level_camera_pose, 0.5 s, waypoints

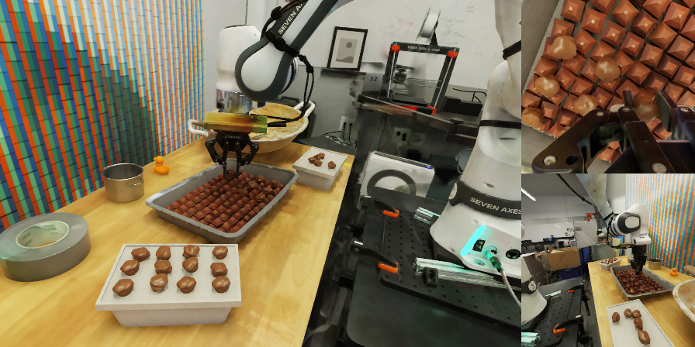R -45 340 698, 1 100 0, -100 1 -3, 24. Camera 414, 4 43 90, 100 -9 0
R489585425501600500400501497024

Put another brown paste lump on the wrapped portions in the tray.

R486592425499600500400499496024
